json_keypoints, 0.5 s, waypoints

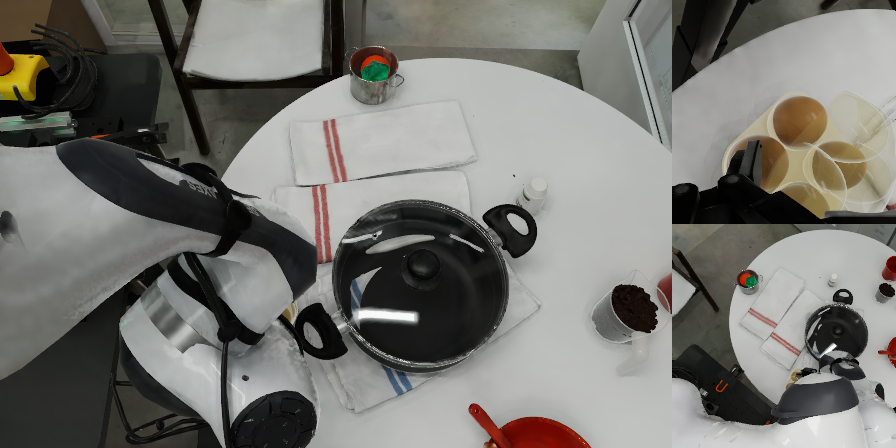R 317 -113 99, -25 60 -76, 47 76 44, 88. Camera 451 -351 765, 0 46 -89, 100 -6 -2
{"arm": {"points": [347.7, -184.5, 190.6, 291.7, -154.2, 75.4, 342.9, -71.6, 123.1]}}

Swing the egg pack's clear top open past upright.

{"arm": {"points": [365.9, -179.1, 197.3, 310.2, -150.6, 81.5, 368.2, -69.8, 124.1]}}
